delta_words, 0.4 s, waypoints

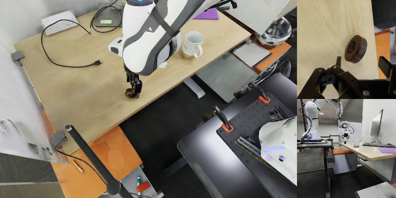R -65 592 351, -13 98 -17, 34 -12 -93, 74. Camera 676, 1 89 45, 100 -1 0

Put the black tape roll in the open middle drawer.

R right 1 down 16 near 8 tipaway 8 cw 28 tipright 9 close 16
